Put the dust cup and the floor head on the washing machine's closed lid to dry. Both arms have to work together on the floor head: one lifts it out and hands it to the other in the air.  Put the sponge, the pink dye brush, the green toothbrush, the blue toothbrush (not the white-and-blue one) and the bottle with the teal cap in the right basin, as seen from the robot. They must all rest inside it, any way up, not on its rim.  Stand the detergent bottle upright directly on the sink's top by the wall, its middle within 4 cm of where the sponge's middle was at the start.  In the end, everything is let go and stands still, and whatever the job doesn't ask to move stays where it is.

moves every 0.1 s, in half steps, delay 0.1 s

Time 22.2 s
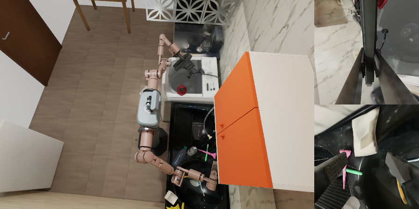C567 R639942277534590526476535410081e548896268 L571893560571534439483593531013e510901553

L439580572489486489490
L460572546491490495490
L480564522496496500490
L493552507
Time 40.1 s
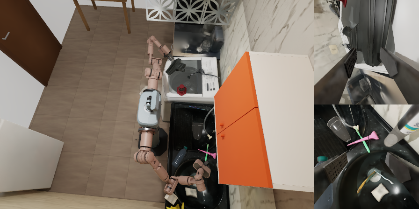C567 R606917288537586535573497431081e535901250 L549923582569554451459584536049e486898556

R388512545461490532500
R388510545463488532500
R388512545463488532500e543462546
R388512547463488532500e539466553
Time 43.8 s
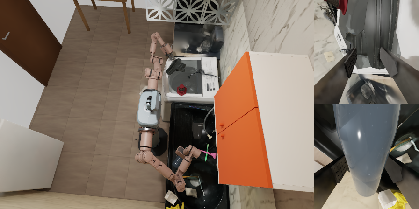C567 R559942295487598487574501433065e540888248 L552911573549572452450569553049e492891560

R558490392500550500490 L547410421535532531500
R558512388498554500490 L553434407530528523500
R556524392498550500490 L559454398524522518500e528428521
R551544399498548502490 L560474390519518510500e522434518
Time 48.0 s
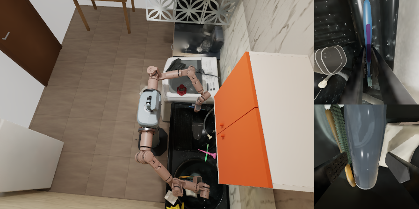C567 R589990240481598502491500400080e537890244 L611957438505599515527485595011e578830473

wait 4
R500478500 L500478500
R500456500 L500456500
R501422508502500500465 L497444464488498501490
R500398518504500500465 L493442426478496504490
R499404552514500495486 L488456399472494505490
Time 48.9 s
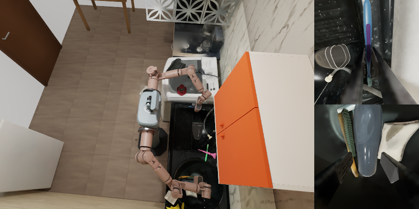C567 R588978241480598503490501400053e535888240 L610949433503599510526490596011e577827474

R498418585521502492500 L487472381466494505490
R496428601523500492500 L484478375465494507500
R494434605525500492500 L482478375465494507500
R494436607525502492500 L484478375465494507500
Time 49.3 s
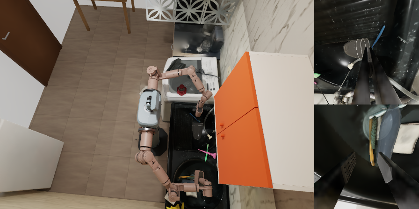C567 R589960260486597518489517402045e532886235 L607942408499599485522514597000e577829476

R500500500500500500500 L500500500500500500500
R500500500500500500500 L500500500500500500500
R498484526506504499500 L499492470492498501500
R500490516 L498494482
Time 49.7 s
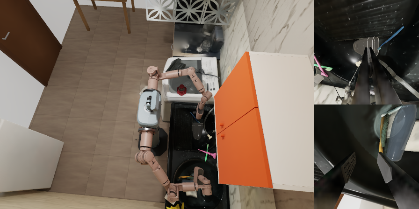C567 R589955269489596525488524404045e530887234 L607939397498597475519525595000e578831476

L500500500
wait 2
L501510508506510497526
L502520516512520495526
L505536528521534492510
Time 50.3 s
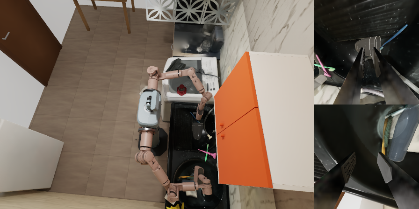C567 R589955269489596525488524404045e531887234 L606941399498598479527521594025e578832472

L506546538529546489500
L506552540531550487500
L506554540533554485500
L506562540531550487500
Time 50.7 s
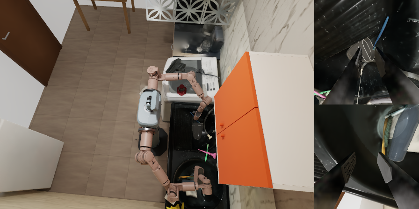C567 R589955269489596525488524404045e531887234 L608952408504600502561496579025e576836462

L508568537529546489500
L506566526516526495500
L503560510504506498500
L500534504
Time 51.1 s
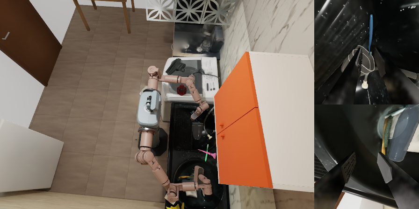C567 R589955269489596525488524404045e531887234 L609964413511599513576483563025e575841455

L498510502
hold
hold
L510520501498496500500
L518540502498494500500
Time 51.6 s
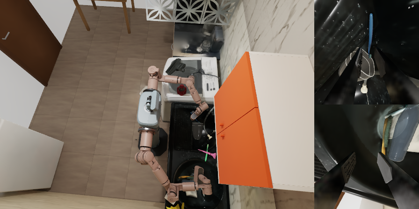C567 R589955269489596525488524404045e531887234 L610968414511599513575483564025e575845454

L516554504498494500500
L516560502496494502500
L508552503
L503542506
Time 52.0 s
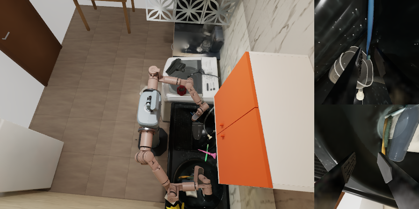C567 R589955269489596525488524404045e531887234 L614978414510599511572485567025e576855454

L502536504
L502534504
L500532504
L500530504
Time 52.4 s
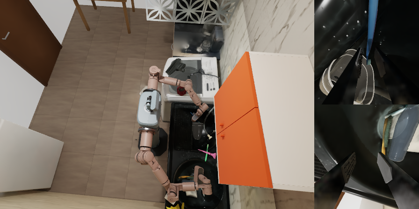C567 R589955269489596525488524404045e531887234 L615985415510599511572485568025e575861454

L500516502500500500474
L498506500500500500474
L500500500500498500492
L500500500500500500492
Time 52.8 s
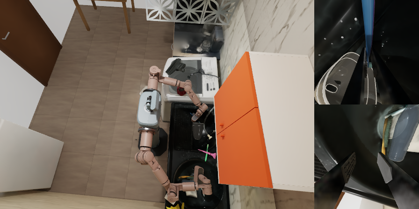C567 R589955269489596525488524404045e531887234 L615988416510599511572485568008e574864453

L500500500500500500492
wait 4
L500476500
L500452500
L503422494498498498492
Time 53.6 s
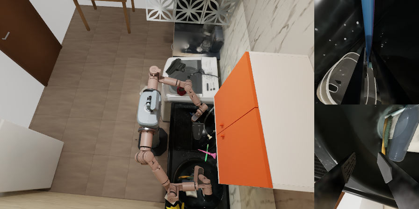C567 R589955269489596525488524404045e530887234 L614984415510599511572485567008e575859454

L503404492
R502488520506502497487 L503394466484490500492
R504476540512502497487 L500394438472480499492
R505458572522500494495 L499396422466474499492
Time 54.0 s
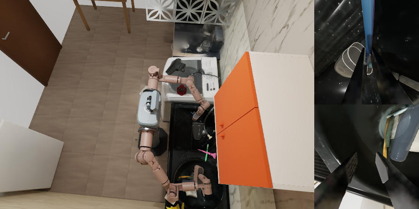C567 R589953272490595528488527404036e530887234 L614966410509599504568491573008e577846458

R505442596529502491500 L496398412462472500492
R504436606533502489500 L495402406458472500492
R504434610533502489500 L493404402458470500492
R505434612533502489500 L492416396454466500492
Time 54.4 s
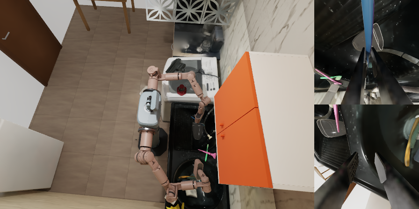C567 R590941292496588548489547412034e529891235 L612946391511597477550514586008e577834467

R505432612535502489500 L491428388450466499492
R505432612535502491500e501544536 L491450384450466499492
R505434612533502491500e504546544 L491468384450466499492
R505442614531502489500 L489484389452466499492
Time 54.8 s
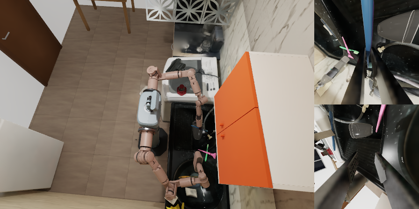C567 R591924318505571570492570429034e529898241 L611931363524579444521552583008e575828465

R504450610529500489500 L485492389454468498492
R504486582518500494500 L488496415468478497492
R503520556506500499500 L491498443480486496492
R503518528 L495500472490492497492e471494445
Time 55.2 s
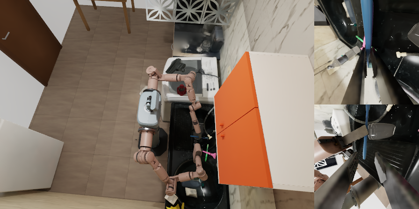C567 R592920336509560579495580440034e529905248 L608929344536562430507573568008e568824448

R499504510 L495502492e486496477
hold
hold
hold
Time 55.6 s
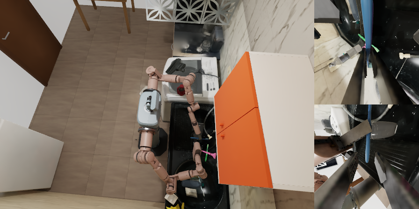C567 R592921337508560579495580440034e529907250 L608929343537561430507574567008e566823443

hold
R503512514
R502522526
R502532540
R505538548
R502530542
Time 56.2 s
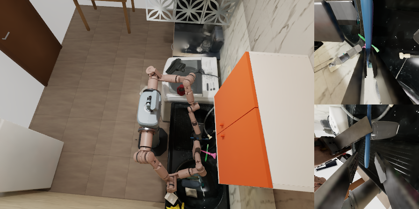C567 R593927345509560579495580440034e530909254 L608929343537561430507574567008e566823443

R501522532
R500512516500500500467
R499502506500500500467
R500500502500500500488
